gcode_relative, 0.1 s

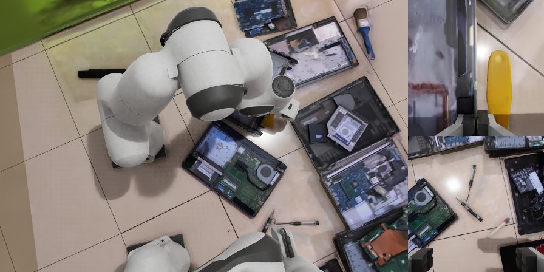R 334 -223 326, 1 0 -100, 1 -100 0, 78. L 478 241 24, 5 0 -100, 78 -63 4, 3. Camera 178 21 1123, 3 15 -99, 98 -22 0

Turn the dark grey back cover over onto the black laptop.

T2 G91 G1 X-0.8 Y-0.5 Z13.1 A-0.5 B-0.2 C-0.4 S0.0
